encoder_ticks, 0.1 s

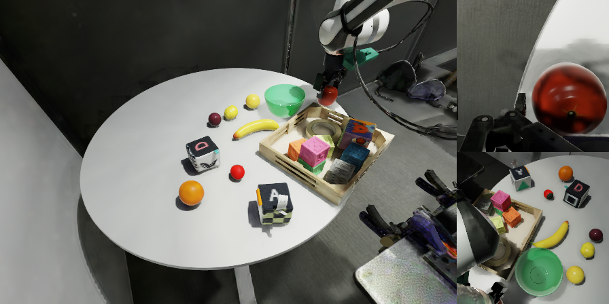R joints -7 53 -4 -82 4 134 -18, 704 -125 43, -2 0 -100, -12 99 0, 88. Camera 164 528 547, 65 -25 -72, -44 -89 -9
1967,2646,2007,1112,2095,3576,1845,88

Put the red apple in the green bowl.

1967,2639,2008,1096,2097,3592,1844,88
